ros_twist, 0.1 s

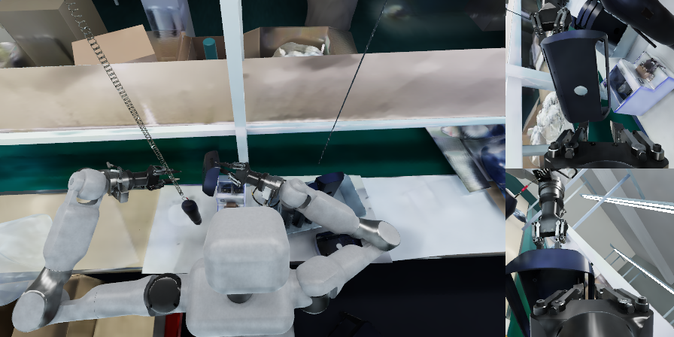R 420 80 382, 43 90 1, 61 -29 74, 15. L 415 241 328, 40 -72 -57, -52 34 -79, 31. Camera -91 -48 1183, 52 0 -85, -4 -100 -2

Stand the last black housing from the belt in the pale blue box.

right_twist: {linear: {x: -0.089, y: -0.226, z: 0.039}, angular: {x: -0.15, y: 0.73, z: 0.03}}
right_gripper: {position: 0.000}
left_twist: {linear: {x: -0.011, y: 0.141, z: 0.015}, angular: {x: 0.00, y: 0.00, z: 0.00}}
left_gripper: {position: 0.030}
